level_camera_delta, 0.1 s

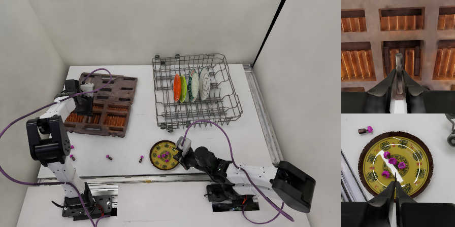R 39 920 338, -78 41 47, 52 0 85, 2. L -393 918 562, 5 89 45, 100 -1 -9, 11. Camera 984, 2 85 53, 100 -2 0

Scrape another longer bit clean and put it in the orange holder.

R500500500500500500498 L498497508501502501489
